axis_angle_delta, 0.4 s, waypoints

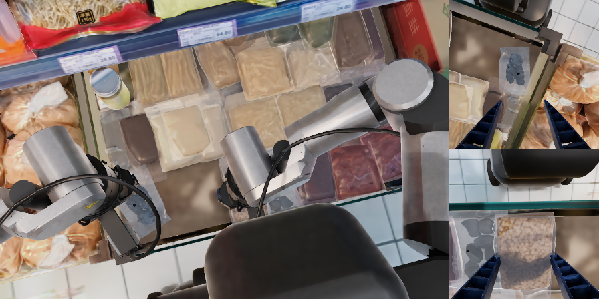R 215 -48 42, -9 0 -100, -1 100 0, 64. L 257 210 164, -8 -2 -100, -33 94 0, 61. Camera 142 19 1099, 17 -4 -98, -24 -97 0

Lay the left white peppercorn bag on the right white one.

right position: 0.0 0.1 0.0; rotation: 0.41 -0.82 -0.39 0.4; gripper: 7.7
left position: 0.0 0.0 0.0; gripper: 6.0
